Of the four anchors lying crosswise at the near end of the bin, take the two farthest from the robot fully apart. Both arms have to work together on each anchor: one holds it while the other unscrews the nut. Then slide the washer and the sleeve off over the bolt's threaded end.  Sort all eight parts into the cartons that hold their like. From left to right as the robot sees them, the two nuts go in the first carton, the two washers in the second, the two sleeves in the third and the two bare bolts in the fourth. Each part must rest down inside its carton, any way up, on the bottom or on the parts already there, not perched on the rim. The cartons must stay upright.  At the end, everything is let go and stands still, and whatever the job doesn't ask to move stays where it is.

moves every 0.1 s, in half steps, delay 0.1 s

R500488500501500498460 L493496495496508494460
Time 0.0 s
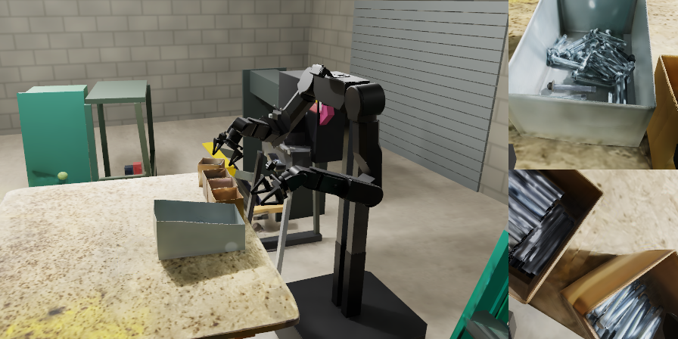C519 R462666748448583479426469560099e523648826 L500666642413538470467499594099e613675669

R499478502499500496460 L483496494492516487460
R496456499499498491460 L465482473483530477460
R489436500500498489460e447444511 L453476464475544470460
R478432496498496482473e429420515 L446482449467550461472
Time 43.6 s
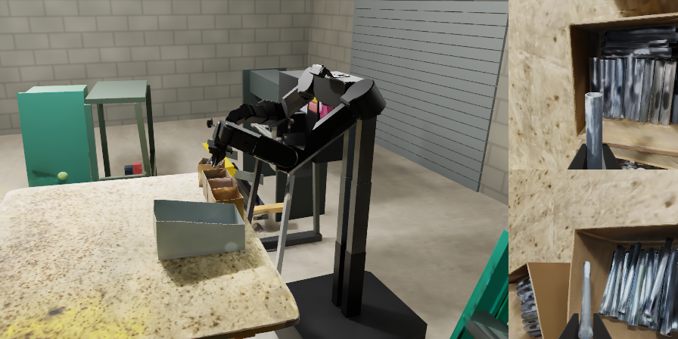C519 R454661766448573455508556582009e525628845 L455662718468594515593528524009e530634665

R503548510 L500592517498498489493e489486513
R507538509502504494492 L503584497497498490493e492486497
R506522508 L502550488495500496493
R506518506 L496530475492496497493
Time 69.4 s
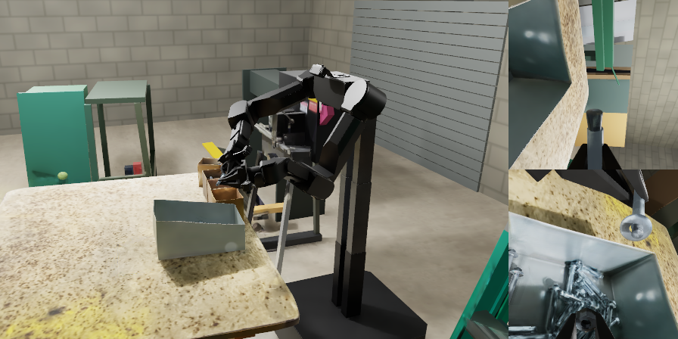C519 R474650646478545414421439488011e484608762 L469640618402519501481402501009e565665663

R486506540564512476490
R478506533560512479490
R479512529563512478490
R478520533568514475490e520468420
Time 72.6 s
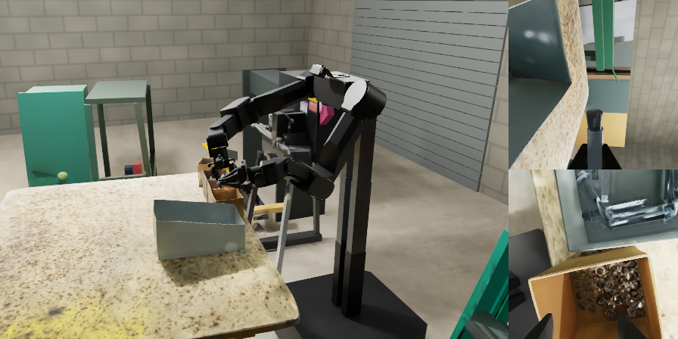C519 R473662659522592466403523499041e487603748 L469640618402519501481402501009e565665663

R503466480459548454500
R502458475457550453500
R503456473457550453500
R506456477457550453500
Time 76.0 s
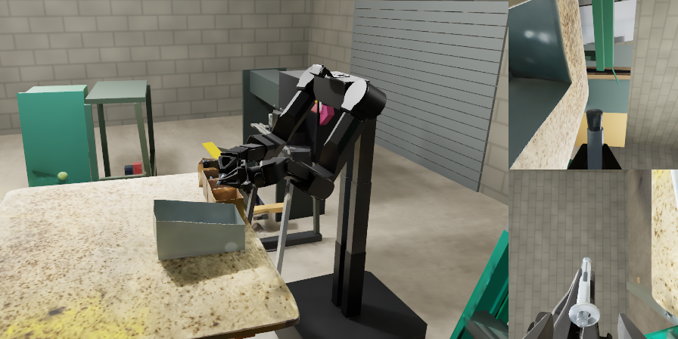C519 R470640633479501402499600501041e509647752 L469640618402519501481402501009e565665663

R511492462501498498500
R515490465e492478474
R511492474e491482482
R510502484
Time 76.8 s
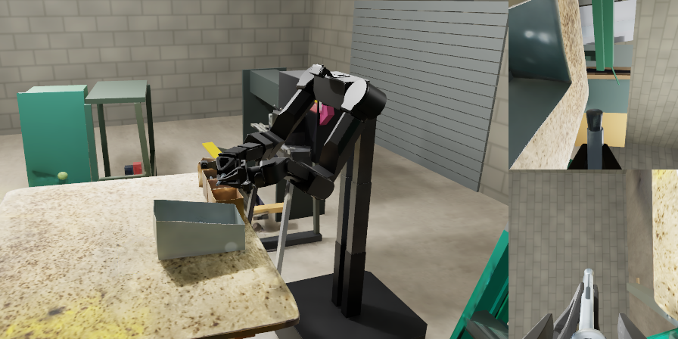C519 R470639629479502402500600502041e507643748 L469640618402519501481402501009e565665663

R512502491
R512500491
R508500494
R503502497
hold
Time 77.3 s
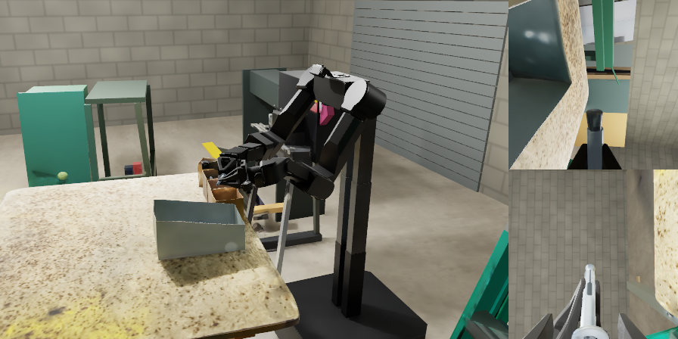C519 R471639628480501402500600501041e507643747 L469640618402519501481402501009e565665663

hold
hold
hold
R500500500500500500460
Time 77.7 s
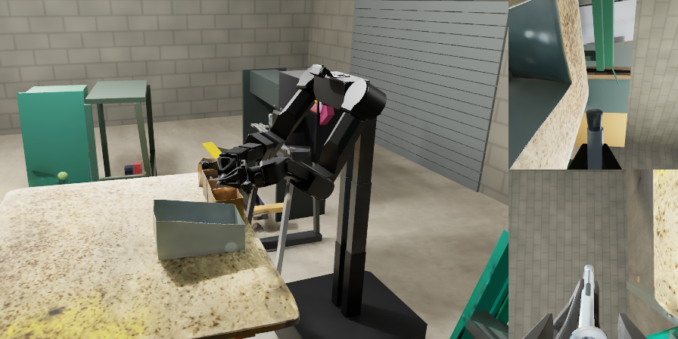C519 R471639628480502402500600502041e507643747 L469640618402519501481402501009e565665663

R500500500500500500460
R500500500500500500473
R500500500500500500479
R500500500500500500479
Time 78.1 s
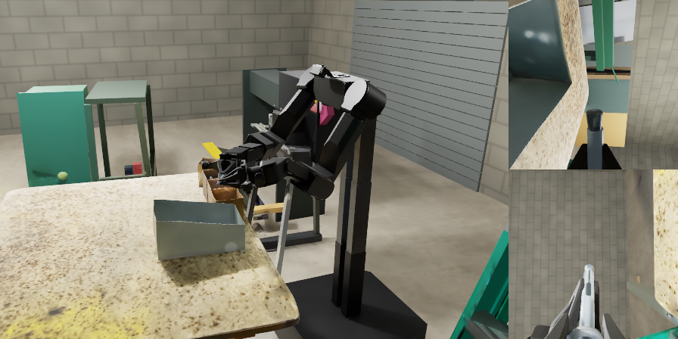C519 R471639628480502402500600502021e507643747 L469640618402519501481402501009e565665663

R500500500500500500479
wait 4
R501500504
R502500507
R502498518
R503496529
R505500551508498501490
R503506571519496500490 Le509500486
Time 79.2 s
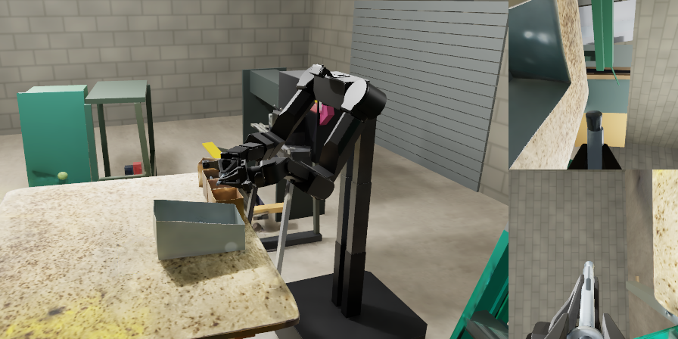C519 R472639629480504402501600504021e507643750 L469640618402519501481402501009e565665663

R497512588537492503490 Le510500484
R491520597554488502490
R486510601563484507490
R476490600568482511490e430410537
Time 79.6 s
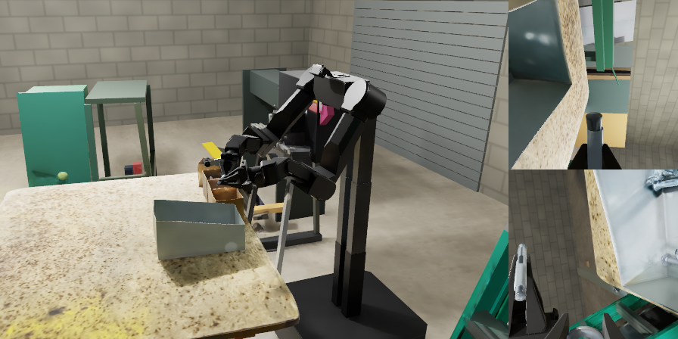C519 R473649646488538408503592538021e500640761 L469640617402519501481402501009e567665661

R479498595569480509490e438402520 L498500506489502500493
R486510588566484504490 L499500510478504501493
R477522600572484506490 L500504517453510500493
R466526609578484508490 L504500518431514503493
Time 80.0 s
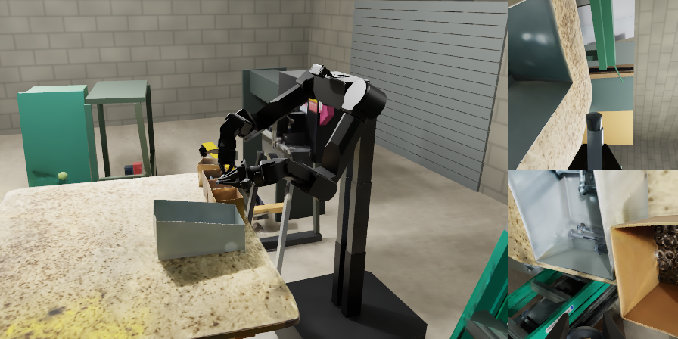C519 R473653663500578437492562578021e488620763 L468640620402518501482403514009e569666660

R457536616577488510490 L505504523425516501493
R457542621573490509490 L504504525425516503493
R461558616557494507490 L503504529421520502493
R460566607542498506490 L503508527417520500493
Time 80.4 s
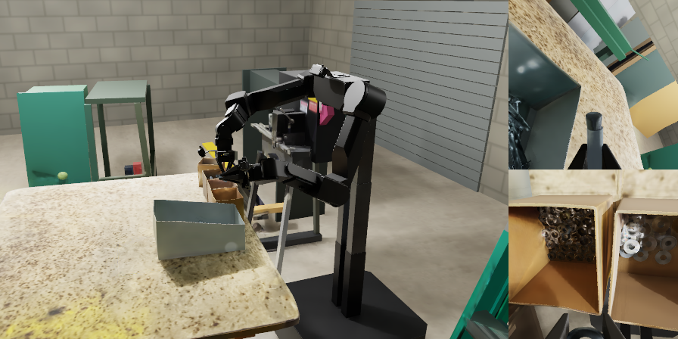C519 R470660683502599483478517596021e482597759 L469638624401515503490425565009e579666651

R472582579525502502490 L502506524421518502493
R478596556512504502490 L502506524425516503493
R492596533505504498490e509572512 L500508530427518504493
R499594527504506495490 L502510530427520502493
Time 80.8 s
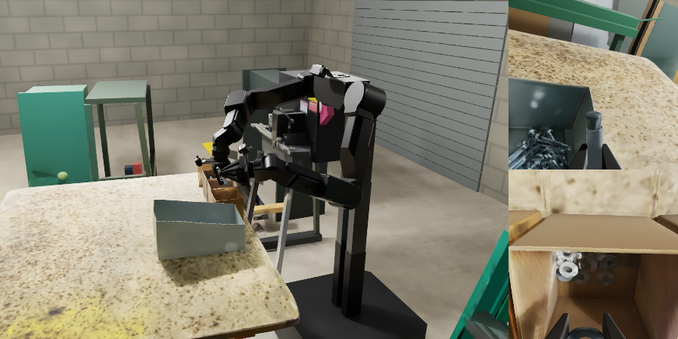C519 R465674694497600498476501597021e483598759 L469637630401513505502475597009e586662639

R501576515502506494490 L503510535426524506493
R497558509499506496490 L502506543424530511493
R499540502 L500508547426532510493
R506530500 L499500546430530511493
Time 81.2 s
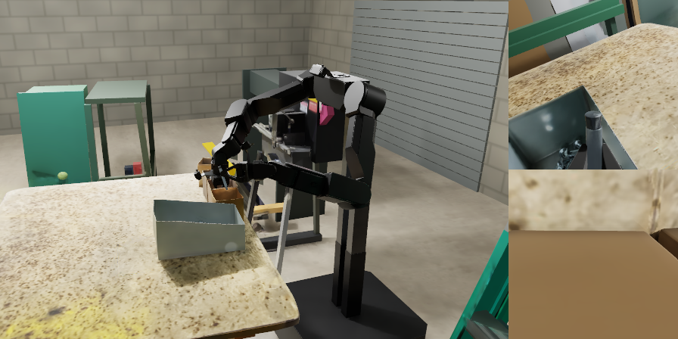C519 R464688697499600500478500598021e484608759 L469641639402514515519531593009e590655628

R504514499 L496496547429532515493
R503506499 L500496555425536514493
R504506499500500500514 L502492556427534515493
R504504499500500500507 L502488554431534516493
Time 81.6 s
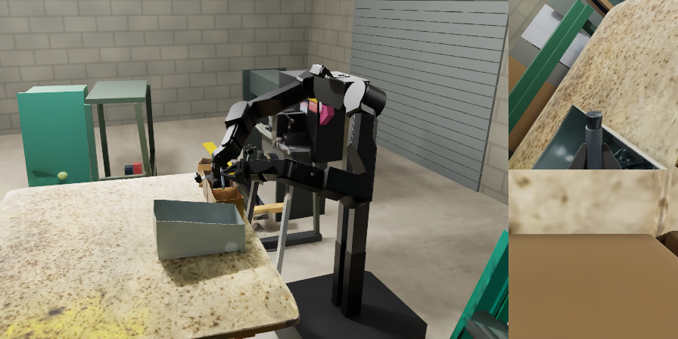C519 R464691697499600500479500598021e485610759 L469644648406518528531576557009e589646619

R507488498499500497506 L502494556431534514493
R507472498 L502494556431534514493
R503426499 L502490543452526511493
R499384497 L503488529470516506493
